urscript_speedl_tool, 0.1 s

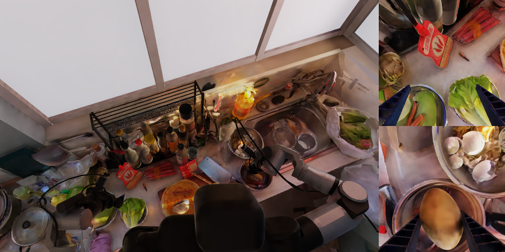R 322 1098 326, -12 97 23, 73 -7 67, 58. L -372 1000 177, 17 84 52, 94 2 -35, 103. Camera 1202, -1 89 46, 100 2 0

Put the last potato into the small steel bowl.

speedl(in_tool([-0.016, 0.044, 0.097, 0.04, 0.07, -0.03]), a=5) # right
rq_move(214) # right
speedl(in_tool([0.000, 0.000, 0.000, 0.00, 0.00, 0.00]), a=5) # left
rq_move(0) # left
